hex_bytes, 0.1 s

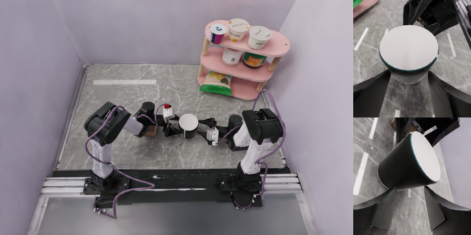R 139 884 463, -97 14 19, 2 -75 66, 57. L 36 873 470, 98 18 5, 6 -3 -100, 73. Camera 949, 2 86 51, 100 -3 0

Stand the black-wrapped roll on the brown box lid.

8008008008008008005B980080080080080080025D
